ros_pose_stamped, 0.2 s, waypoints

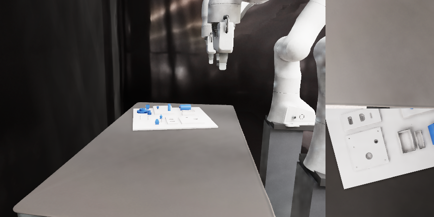R 346 -261 290, -3 2 -100, 0 -100 -2, 45. L 331 255 315, 1 -2 -100, 3 -100 2, 78. Camera 381 1052 374, 14 -96 -23, -99 -15 0
right_pose: {position: {x: 0.3457, y: -0.2609, z: 0.2901}, orientation: {x: -1.000, y: 0.001, z: 0.014, w: 0.010}}
right_gripper: {position: 0.0454}
left_pose: {position: {x: 0.3310, y: 0.2553, z: 0.3150}, orientation: {x: 1.000, y: 0.014, z: 0.005, w: 0.008}}
left_gripper: {position: 0.0780}

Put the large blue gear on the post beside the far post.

right_pose: {position: {x: 0.3908, y: -0.2734, z: 0.2646}, orientation: {x: -1.000, y: 0.010, z: 0.014, w: 0.010}}
right_gripper: {position: 0.0489}
